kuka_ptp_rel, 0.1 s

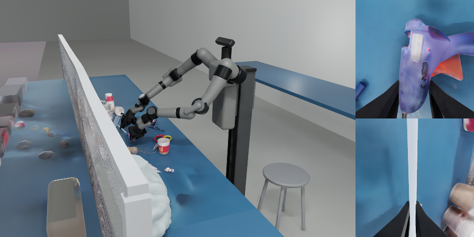R joints -41 41 -54 -60 -24 0 -21, 585 -325 43, 61 7 -79, 78 9 62, 6. L joints -30 -2 -39 -66 -17 35 -47, 550 -111 48, 19 -54 -82, -97 -25 -7, 35. Camera 938 1687 843, -33 -88 -34, -93 36 0

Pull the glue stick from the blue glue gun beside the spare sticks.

R: PTP_REL {A1 -0.15, A2 1.23, A3 -0.64, A4 -1.40, A5 2.15, A6 3.19, A7 -0.44}
R: GRIP(0.0)
L: PTP_REL {A1 -0.01, A2 -1.14, A3 0.96, A4 1.95, A5 -0.90, A6 -1.07, A7 0.02}
L: GRIP(0.0)
